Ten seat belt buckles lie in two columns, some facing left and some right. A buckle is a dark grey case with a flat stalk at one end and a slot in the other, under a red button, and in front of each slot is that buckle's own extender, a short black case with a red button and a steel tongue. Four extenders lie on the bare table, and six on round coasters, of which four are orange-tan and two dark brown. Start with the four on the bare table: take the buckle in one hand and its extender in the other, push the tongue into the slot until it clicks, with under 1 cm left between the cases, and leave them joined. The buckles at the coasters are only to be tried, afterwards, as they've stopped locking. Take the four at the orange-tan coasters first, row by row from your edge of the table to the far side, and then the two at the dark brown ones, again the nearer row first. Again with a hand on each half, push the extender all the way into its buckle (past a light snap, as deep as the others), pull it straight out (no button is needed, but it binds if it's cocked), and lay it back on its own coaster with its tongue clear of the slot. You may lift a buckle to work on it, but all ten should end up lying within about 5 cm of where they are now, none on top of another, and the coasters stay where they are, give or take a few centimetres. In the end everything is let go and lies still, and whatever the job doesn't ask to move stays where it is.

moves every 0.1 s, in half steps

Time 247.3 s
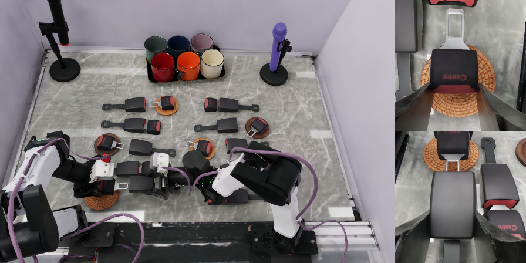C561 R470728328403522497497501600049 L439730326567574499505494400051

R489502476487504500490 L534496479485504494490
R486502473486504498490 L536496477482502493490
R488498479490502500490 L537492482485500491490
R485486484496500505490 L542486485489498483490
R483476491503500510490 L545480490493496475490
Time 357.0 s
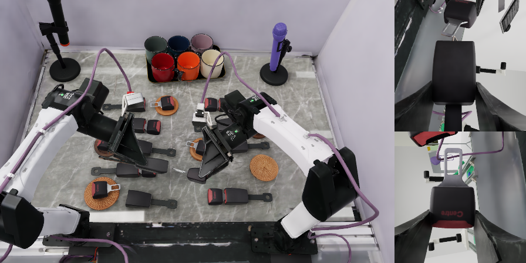C561 R511676318416520449511597522050 L478670322591531474522408469048

R530548535536510505490 L531580540528512514490
R533552536541510504490 L531586540533510513490
R531548534540508502490 L530580535530510512490
R535552539541510501490 L533586540531510511490
R537554542543508500490 L540588545534510512490
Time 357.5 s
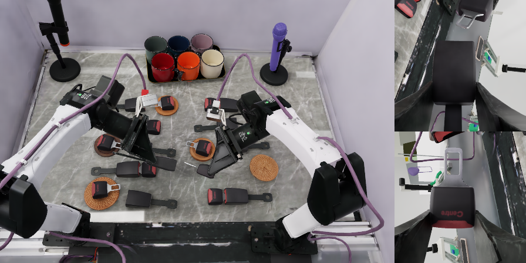C561 R518684324412528461513591538050 L483681329587541475526416452048

R535552536539508498490 L538582539532508508490
R541554539540508497490 L542584541535508509490
R543558540544508494490 L546582543539508508490
R539550538539506495490 L543572540535506506490
R546554540541506494490 L549576540536506505490
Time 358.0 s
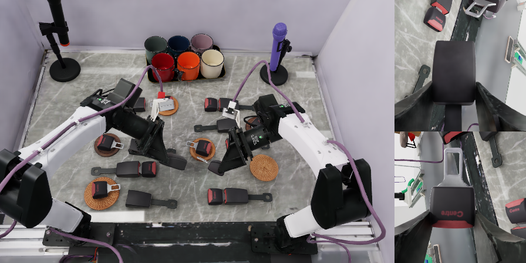C561 R526693331411537476520582554050 L490694336584550479526428436048

R549556543544504491490 L553578542539506505490
R544552534538504491490 L550568535535506503490
R548552536541504488490 L557570534537506502490
R552554538543502487490 L561570536543504500490
R545546536539502488490 L554560531537504499490
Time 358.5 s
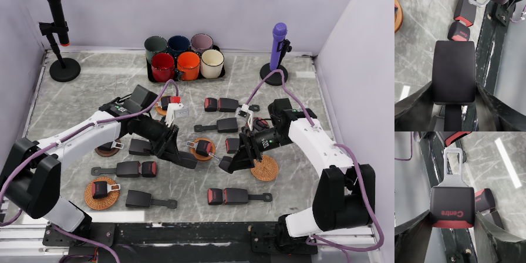C561 R535702337412546490528569567050 L499705341582555485525442422048

R552550538539502485490 L562560531540502497490
R557552537542500483490 L568558536544502494490
R549544530536500485490 L560548529539502495490
R554546534539498482490 L568550526541502494490
R557548534541496478490 L574548527544500491490
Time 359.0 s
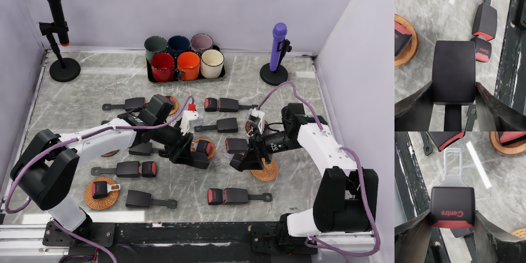C561 R545710342416554502536552577050 L509713345582557493522457412048

R549540528537496482490 L563538522538500491490
R556542530537496479490 L572540518540500487490
R560542529540496477490 L577536518543498484490
R550536525534496479490 L568526516539498485490
R557540524534494476490 L576526510542498483490
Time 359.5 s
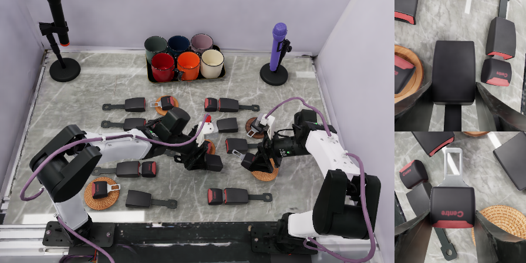C561 R555717345423562514542533584050 L520722345584555500518472406048

R558538526536492472490 L581520510544494479490
R550534522532492476490 L568512513540494479490
R557538519532492473490 L577512501540494477490
R557536519534490472490 L577502501542492473490
R551532516528492474490 L566494504538492473490
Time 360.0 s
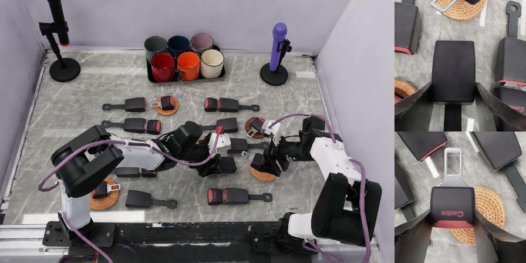C561 R565723347431568524544514589050 L533727345588547509516488402048

R547528515524492476490 L553492497533492474490
R543522513520492477490 L540484499529492475490
R534530512517494482490 L529490505524492479490
R522536508510494487490 L521504504519494483490
R510530510508494491490 L512506503515494486490
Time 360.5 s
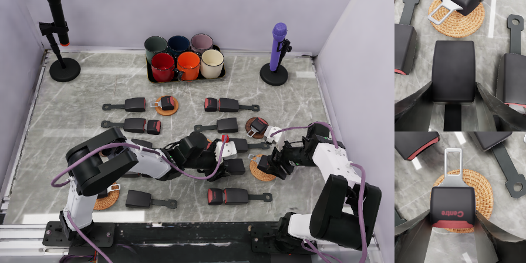C561 R570727347437572529544502590050 L538729344590540514517495402048

R507528509505496494490 L507510502513494487490
R506528511505496496490 L506508501511496489490
R505532509 L507504499511496489490
R503530508 L506506498510496490490
R503528508 L506506498511496491490
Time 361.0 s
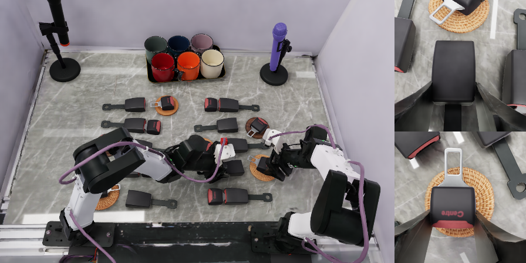C561 R571731348437572529543501590050 L539733345591539515518496402048

R503526508 L506506498511498491490
R505524506 L506504498511498491490
R505520506 L505502496511498491490
R504518505 L504500495509498493490
R502514506 L502500496509498493490
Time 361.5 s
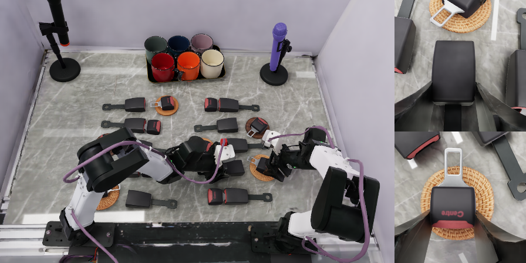C561 R571733348438572530543500590050 L539734345591538515518497402048

R502514503 L501500494508498494490
R502512503 L501500494508498494490
R501510502 L501500494508498494490
R501510502 L499500493508498494490
R501510502 L501500494508498494490
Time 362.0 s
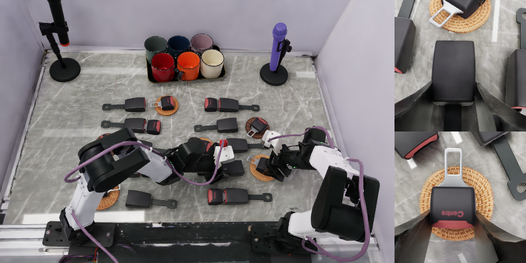C561 R571734348438572530543499590050 L539735345592537516518498402048

R501510502 L502498496506498495490
R501506502
R501502502500498497525 L501496504502498499522
R500502500500498497525 L501496504502500499522
R501502502500500497524 L500496503500500500521
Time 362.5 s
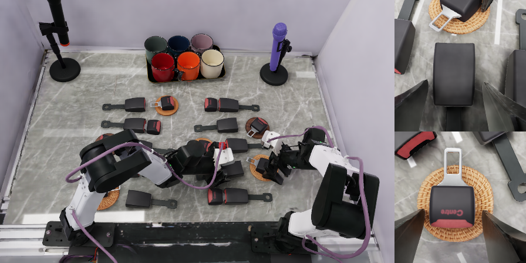C561 R571734349438572530542499591073 L539734344592535518519500402068

hold
hold
hold
hold
hold
hold
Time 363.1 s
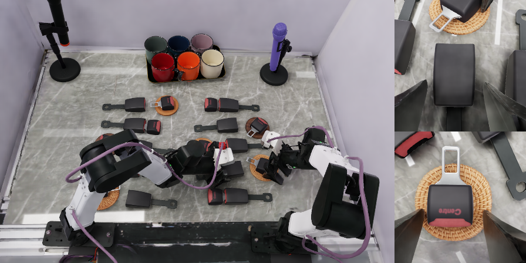C561 R572735349439573530542498591074 L539735344592535518519500402069

hold
hold
L503496500
L503494500
L504494499
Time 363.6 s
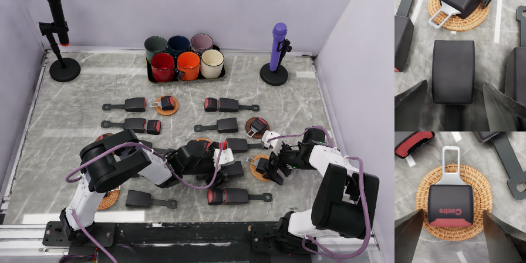C561 R572735349439573530543499590074 L539735344592536517519499402069

L506492501
L504492502
L504492502
L504492502
L504492499
L504492502
R499474498 L504464502
R499450498 L504434502
R500426500 L503406500
R502410506 L503392500
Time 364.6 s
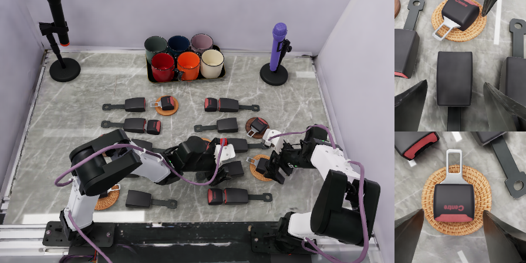C561 R572729349439573531543498590074 L540726344592534518519500402069

R492420509498498494500 L488418501
R480440503490496487500 L473454501496498508500
R456458506484494479500 L442490504494498512500
R441468512484496472500 L420502511494496515500
R455474517488500474500 L420510514494496512500
